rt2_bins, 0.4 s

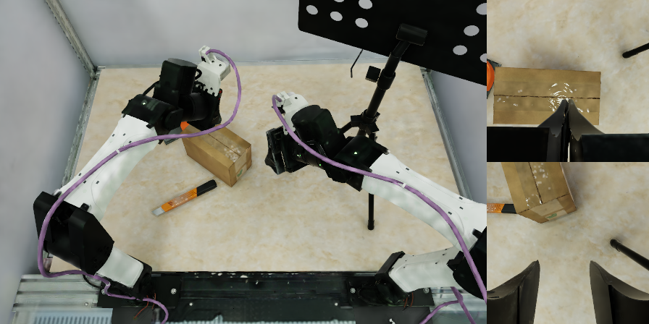R 272 -40 208, 58 51 -63, 54 -83 -17, 52. L 363 103 234, 57 -50 -65, -59 -80 10, 0. Camera -158 16 950, 48 3 -87, 0 -100 -3

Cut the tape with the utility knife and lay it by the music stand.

0 124 158 113 119 124 165 106 144 136 116 139 125 89 254
